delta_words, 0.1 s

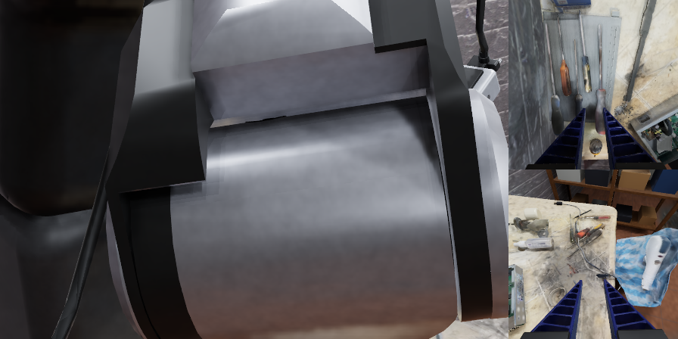R 217 357 649, 56 57 60, 75 -4 -66, 34. L -153 416 1138, 16 98 13, 63 0 -78, 28. Camera 544, 0 42 91, 100 0 0

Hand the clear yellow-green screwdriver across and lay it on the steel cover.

done
